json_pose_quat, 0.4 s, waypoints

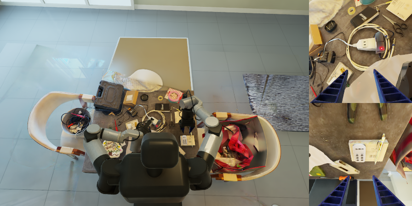R 334 -255 118, -42 0 -91, 0 -100 0, 47. L 374 57 163, 65 -21 -73, -56 -78 -27, 54. Camera -90 -9 1401, 47 0 -88, -2 -100 -1
{"right": {"position": [0.334, -0.255, 0.118], "rotation": [0.001, 0.977, 0.001, -0.214], "gripper": 0.047}, "left": {"position": [0.374, 0.057, 0.163], "rotation": [0.019, -0.871, 0.329, -0.364], "gripper": 0.054}}

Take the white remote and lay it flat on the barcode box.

{"right": {"position": [0.338, -0.254, 0.128], "rotation": [0.000, 0.978, 0.002, -0.210]}, "left": {"rotation": [0.019, -0.872, 0.328, -0.363]}}
